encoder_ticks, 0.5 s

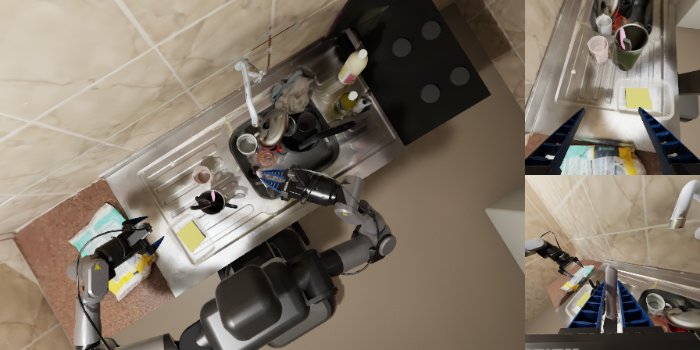R joints 13 -63 -57 -134 64 -60 90, 341 -242 389, 68 67 -29, 60 -74 -31, 21. L joints -85 92 -75 -97 -45 -65 -27, 390 221 223, 10 -56 -82, -98 -18 0, 95. Camera 312 -216 1423, 3 -2 -100, -51 -86 0
2199,1333,1403,526,2774,1363,3070,21,1079,3093,1193,947,1533,1303,1738,95

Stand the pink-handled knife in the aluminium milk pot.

1987,1517,1856,521,2847,1536,2720,0,1079,3093,1193,947,1533,1303,1738,96
